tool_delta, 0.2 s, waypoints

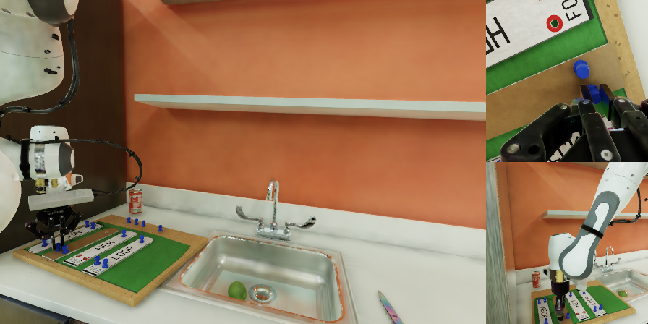R -529 377 654, 0 100 1, -69 0 -72, 12. Camera 532, 1 16 99, 100 -5 0

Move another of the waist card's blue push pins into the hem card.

R502500499499501500488
